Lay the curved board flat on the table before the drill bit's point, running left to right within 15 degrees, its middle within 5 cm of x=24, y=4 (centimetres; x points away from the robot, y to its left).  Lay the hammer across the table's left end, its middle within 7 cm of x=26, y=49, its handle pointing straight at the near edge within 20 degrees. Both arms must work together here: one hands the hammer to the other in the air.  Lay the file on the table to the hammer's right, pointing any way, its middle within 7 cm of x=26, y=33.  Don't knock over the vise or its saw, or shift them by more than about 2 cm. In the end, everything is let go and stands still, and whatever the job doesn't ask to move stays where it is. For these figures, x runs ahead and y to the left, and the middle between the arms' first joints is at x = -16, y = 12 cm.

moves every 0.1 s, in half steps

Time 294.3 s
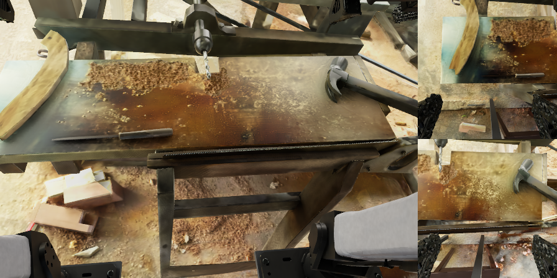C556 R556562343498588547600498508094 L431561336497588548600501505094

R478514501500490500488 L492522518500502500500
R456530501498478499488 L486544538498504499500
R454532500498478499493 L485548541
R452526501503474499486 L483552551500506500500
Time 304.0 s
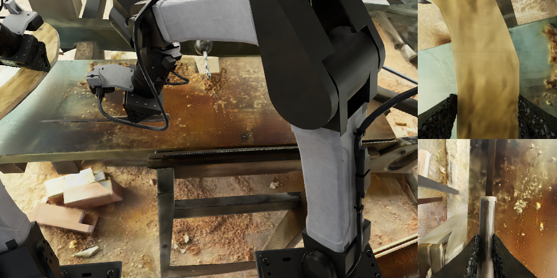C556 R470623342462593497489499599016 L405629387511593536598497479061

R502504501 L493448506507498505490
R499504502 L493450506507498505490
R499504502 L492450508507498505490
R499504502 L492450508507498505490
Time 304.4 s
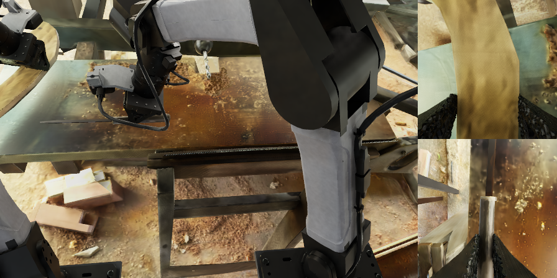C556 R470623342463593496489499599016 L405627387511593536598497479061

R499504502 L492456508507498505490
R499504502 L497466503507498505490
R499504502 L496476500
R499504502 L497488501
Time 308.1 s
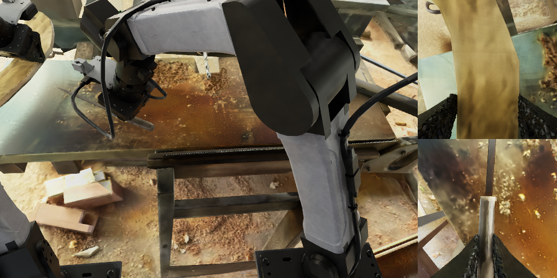C556 R461625345470594515546501589016 L404622388508592539598500479061

R465488537507564505500
R467490538507566505500
R467494538507566505500
R473496532506566502500
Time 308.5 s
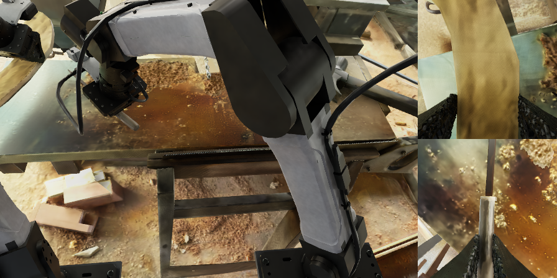C556 R455625350474594524568500573016 L404622388508592539598500479061

R479502528504566502500
R483506525503564499500
R488518523503564497500
R488524523503564497500
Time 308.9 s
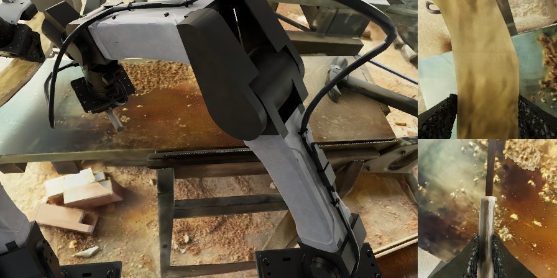C556 R449628353480593530585501553016 L404622388508592539598500480061

R497520516503550497500
R504520510503538497500
R509516510503528497500
R504516510505522498500
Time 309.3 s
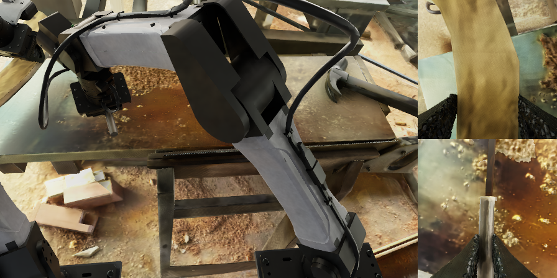C556 R448632354485594532592501539016 L404622388508592539598500480061

R502518510506518496500
R500516511505514498500
R498510510507512499500
R495508511507510499500
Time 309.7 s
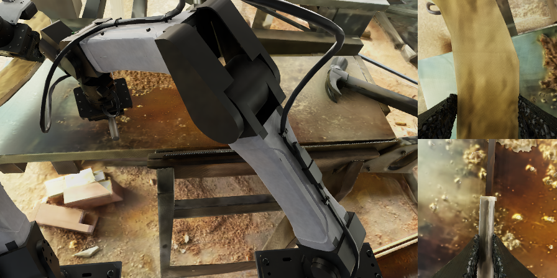C556 R448635354488594531593500536016 L404622388508592539598500480061

R495510511508510501500
R495510511508508501500
R495508511508508501500
R496510509507508499500
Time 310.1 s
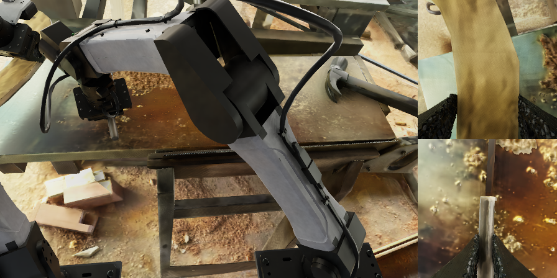C556 R448635355488594532593500536016 L404622388508592539598500480061

R499510508507508499500
R499508508507508499500
R500506506506508500500
R500506506506508500500
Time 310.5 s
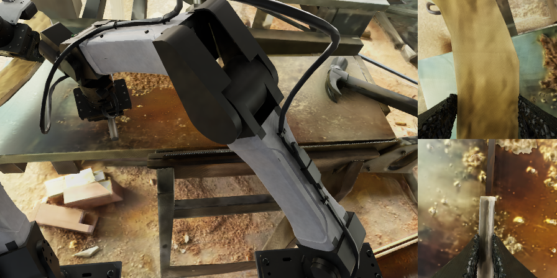C556 R448636355488594533594500534016 L404622388508592539598500480061

R500506506504506500500
R503506503
R504506502
hold
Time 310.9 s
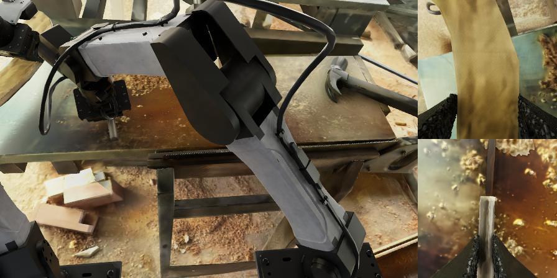C556 R448636356489593535595499532016 L404622388508592539598500480061

hold
hold
hold
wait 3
R500500500500500500529
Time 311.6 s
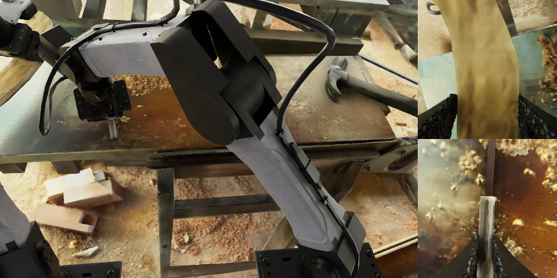C556 R448637356489593535595499532021 L404622388508592539598500480061

R500500500500498500529
R500500500500498500518
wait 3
R501470498
R503442499
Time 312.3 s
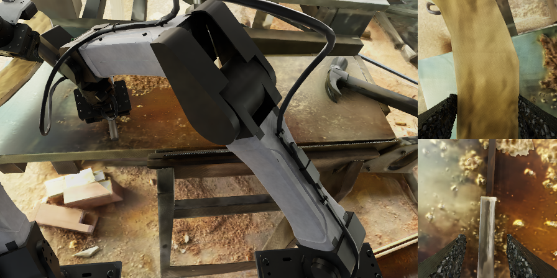C556 R448637356489593535595499532044 L404622388508592539598500480061

R516416503499498497500
R529392508498494499500
R542376509498492499500
R536388507499494502500
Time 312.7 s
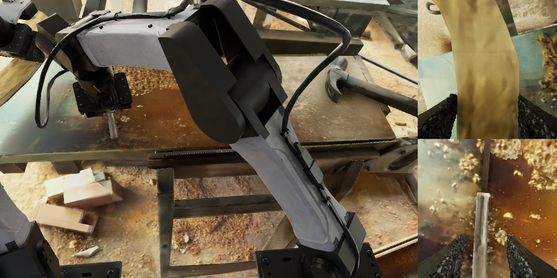C556 R450630356491594534594497534044 L404622388508592539598500480061

R553404514497492503500 L519498495500508500490
R571424517493488501500 L537496490500514500490
R591438515490484498500 L551496482498518499490
R576452506490486498500 L549496482499518497490
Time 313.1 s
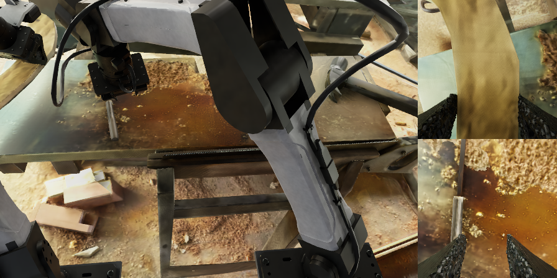C556 R460623360491594533593496536044 L406624387509592537597500476061

R574460501489484500517 L568484477503524499490
R572464498489480500517 L582470476504530500490
R583466498487478501508 L597462472507534499490
R567462507492484503500 L578458485511528500490
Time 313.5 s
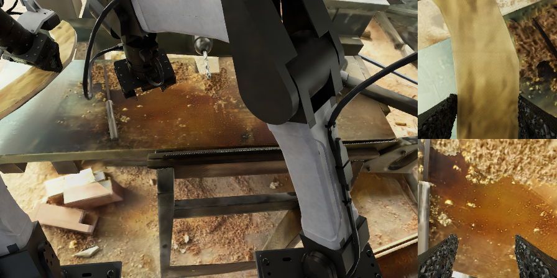C556 R473622362494596528591494542060 L417624383514593533594499465061

R567460507492484503500 L579462482510530498490
R569464501492480503500 L578468479510530498490
R578466500490478502500 L590472471507534499490
R565464501492482503500 L577472478508528497490
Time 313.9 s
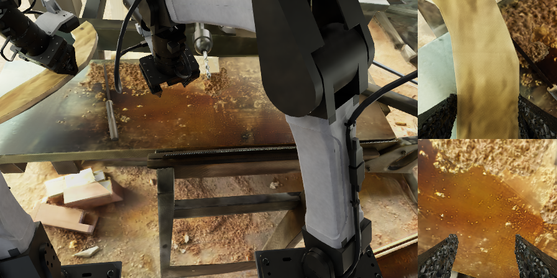C556 R485622364495597525588493547060 L427623380519593531588498452061

R565462506492482503500 L579470482510530498490
R567466500492480503500 L582470476508532497490
R581468498488478502500 L591474469508534497490
R568468494490484502500 L580474475506530496490
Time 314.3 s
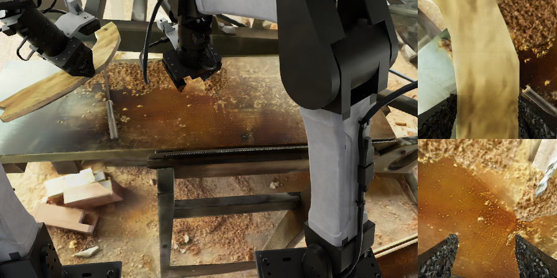C556 R497622368496597523585492552060 L438621377523593529580499440061

R567466496490482502500 L580474475506530496490
R569468492490480502500 L579478473506530496490
R581470493488478502500 L591478465504534495490
R569468490490484502500 L577480467504528495490
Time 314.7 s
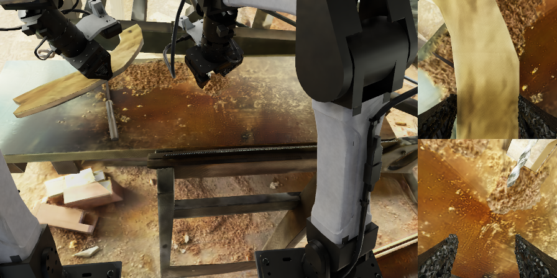C556 R509621371497598520582491556060 L449620375527593527571500430061

R567468489490482502500 L578480470502528494490
R566468489488480502500 L579484468502530494490
R576470489488478502500 L589484464502534496490
R565468491490484504500 L576484465500528496490
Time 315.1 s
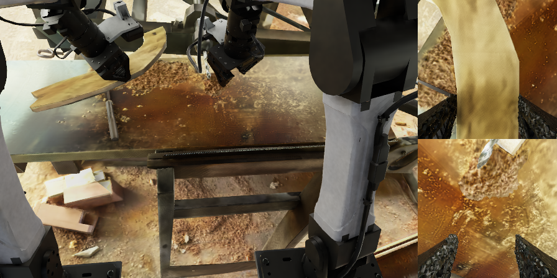C556 R521621373500599516578490561060 L460620374530592524561501420061

R563468494490482502500 L576486465500528494490
R561466493490480502500 L575486467500530494490
R572466500490478502500 L586488467500534496490
R558466501493484506500 L574488468500528496490
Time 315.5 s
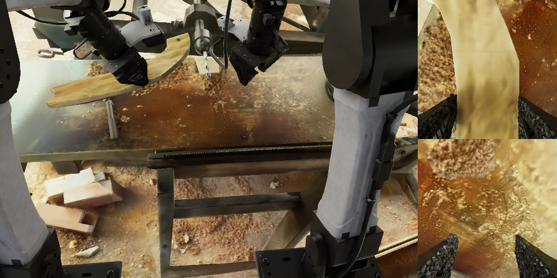C556 R533620374502599514574489566060 L470620371533592519549501413061

R559470503492482503500 L576490474500528494490
R561478500490480502500 L576492480500528494490
R572480504488480502500 L583494483500532496490
R559488499488484502500 L574498484498528495490
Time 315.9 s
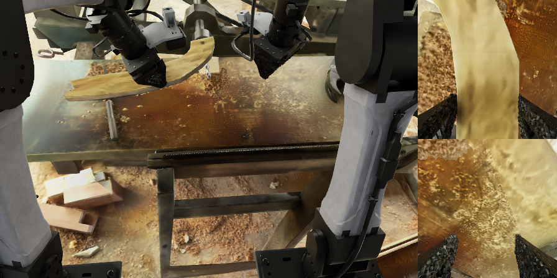C556 R545618377503599514570488570060 L481618370535592517537503407061

R562494498487484501500 L573510481495530496490
R564492497487482501500 L573518477493530497490
R579488503487480499500 L582520476493534497490
R566488498487484499500 L571514476493528495490
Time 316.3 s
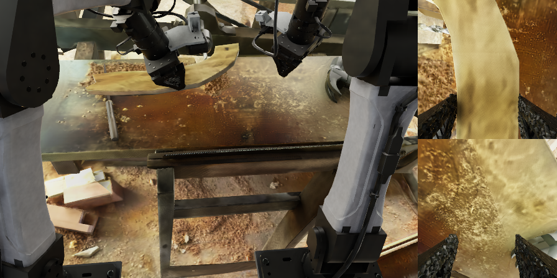C556 R556618380504599512565488575060 L492620369537592512523503403061

R565490495487484499500 L572514474493528495490
R567492496486482496500 L571516476493530497490
R581494499486482496500 L583518479493534497490
R570494495486486496500 L569518475493528497490
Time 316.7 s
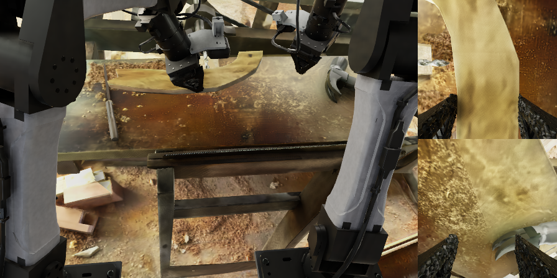C556 R567618383507599510560488579060 L502621369539592508510504401061

R571498491486486496500 L558532470491526496490
R571500491484484496500 L549544471490522498490
R582502496485482494500 L551556478490522498490
R569502492486486496500 L544546477493520497490
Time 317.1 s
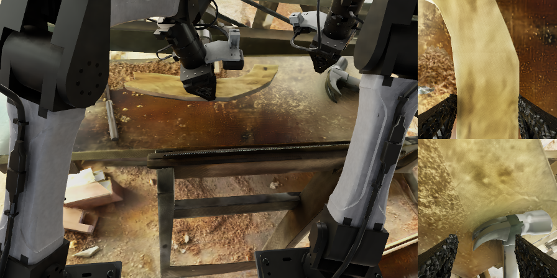C556 R579619386511599509556487582060 L509627367538592502500502400061

R568508488485486494500 L535542480493514495490
R562510487485486494500 L521534485496510494490
R564512492485488494500 L515534489496506494490
R561510489484490496500 L515540489498506495490
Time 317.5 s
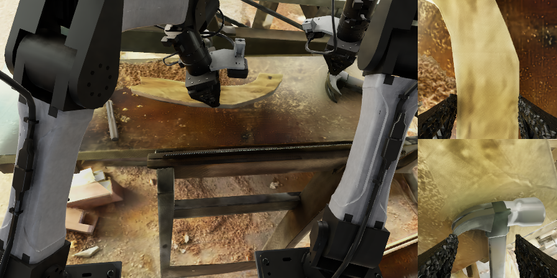C556 R589622388516599507551486585060 L511630366538592500497501400061

R546506485486492498500 L514538487496506494490
R536502481487492499500 L511538483495506496490
R527502481487492499500 L511536483493506495490
R527502483489494500500 L510534481493506497490
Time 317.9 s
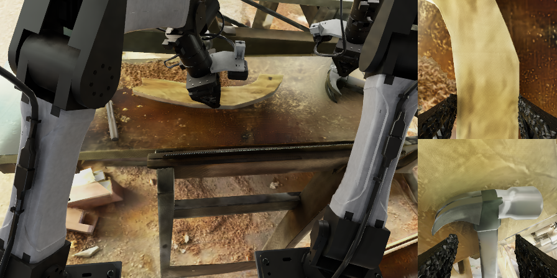C556 R595624388518598505548486587060 L511632367538592501497502400061

R527504483488496502500 L510534481493504497490
R525502482488496502500 L510530481493504495490
R524500484488498502500 L510528481495504496490
R523502482488498502500 L509530480493504495490
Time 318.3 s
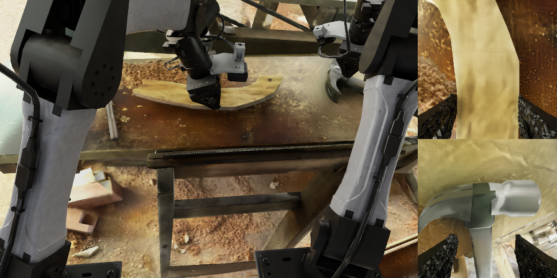C556 R598625389520598505546486588060 L511633367539592500496502400061

R521502481488498502500 L509530480493504497490
R516502477488498503500 L509526480493504497490
R510498476490498504500 L509526480493504497490
R508496477491498505500 L509526480493504497490
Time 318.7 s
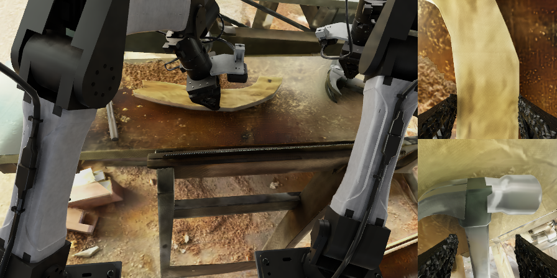C556 R600626389521598504545487588060 L511634367538592500496502400061

R505494478491500505500 L509524480493504495490
R503494477491500505500 L509524480493504495490
R505494478491500505500 L508522482494504498490
R504496480492500503500 L507514488
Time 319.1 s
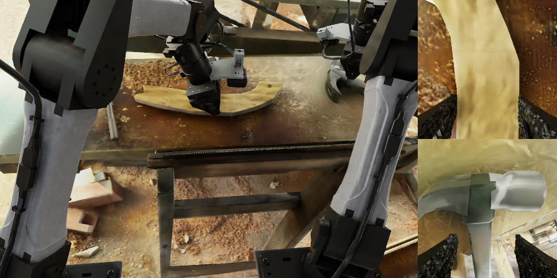C556 R601625388521598502545489588060 L512636365539592498496499400061

R501496487494500504500 L507504494
R495500491 L503500497
R494502498
R494504498
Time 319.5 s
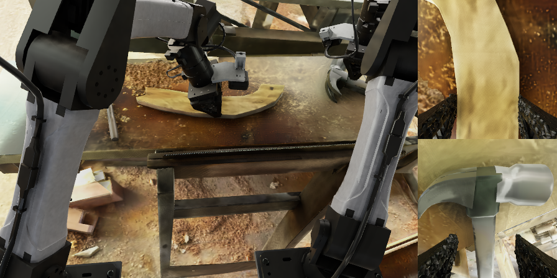C556 R601624386520598500545491589060 L513637364540592497495499400061

R496504500
hold
L499496502
L499496502
L499496502
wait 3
R499516502 L499496502500500500524
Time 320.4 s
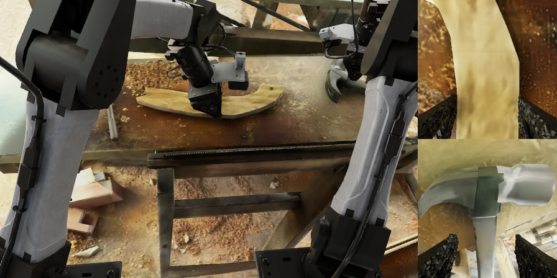C556 R601625386520598499545491589060 L513637364540592497495499400064

R502530501 L499496502500500500524
R504546502 L499496502500500500516
R505556504500500500500
R509548510 L499496502
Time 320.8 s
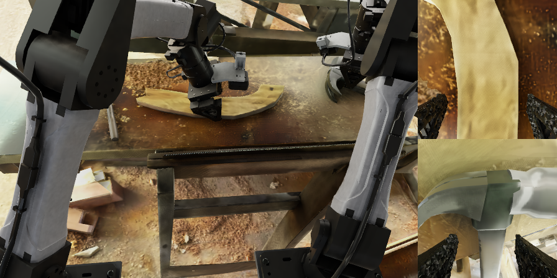C556 R601630385519598497545494589060 L513637364540592497494499400083

R511544511 L500496504
R509534510 L501468503502496496500
R509526510 L501438503501490492500
R509518508 L497412492502480486500
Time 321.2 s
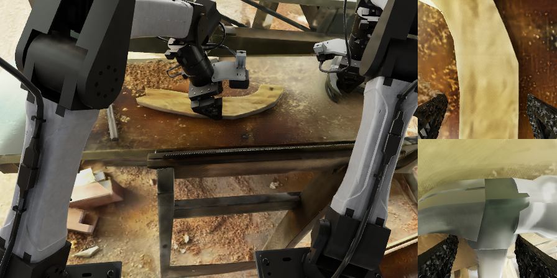C556 R601634385519598497545494589060 L513635365541591498495500400083

R508514508 L496388483502470479500
R508512506 L495394476502468479500
R508510506 L493414471503462477500
R507510505 L493438471503456473500
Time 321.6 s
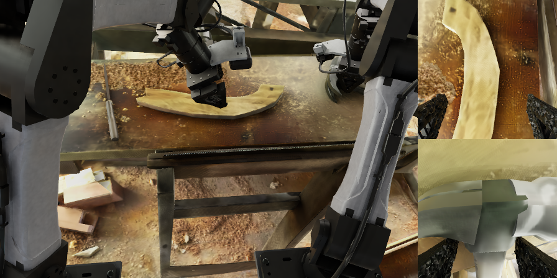C556 R601635386519598498545493589060 L513620360550587505508501400083

R507510503 L490448463504450471500
R506508502 L495438472511448468500
R504506502502502501460 L501426481519446465500
R503502503502502501460 L502422486522446464500
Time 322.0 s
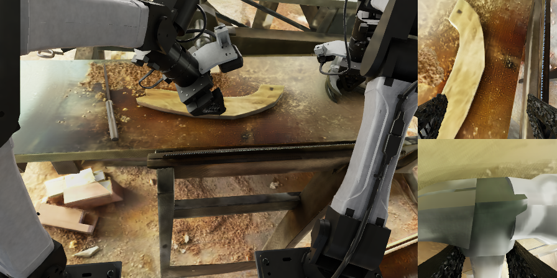C556 R602636386519598498545493589039 L511614351558580518530500405083

R499500502499500502460 L504426486525446467500
R499500502500500500464 L500430489526444470500
R499484502502500501464 L495432491528440470500
R498468499500500500464 L490430493530438471500
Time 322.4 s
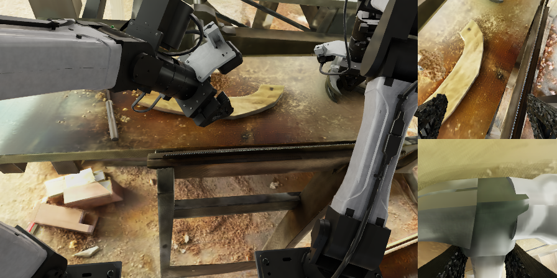C556 R602636386519598498545493589037 L512606343562570537549502413083

R496440498 L486430496531438474482
R497418497 L484432502530442476482
R497406497 L481440509526448479490
R498392495 L476440505529444478500
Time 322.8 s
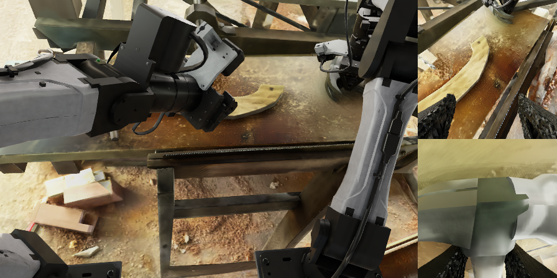C556 R601635385517598495546497589037 L513598339559560554565505424066

R501380498506500496490 L473438497531440478500
R502390501509500495490 L473442497530446480500
R504406500509500495490 L469446511527452481500
R503424497507500494490 L467458521522458483500
